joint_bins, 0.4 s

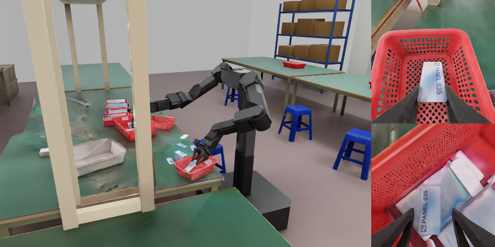R joints -56 12 37 -39 -42 -39 52, 684 -276 76, 49 -21 -85, -45 -89 -4, 53. L joints 51 -60 -87 104 108 55 10, 453 383 63, 73 21 -65, 31 -95 3, 34. Camera 982 1690 807, -32 -88 -34, -94 34 0

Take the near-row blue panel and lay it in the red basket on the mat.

126 123 125 140 128 125 121 135 122 134 135 125 136 138 136 60
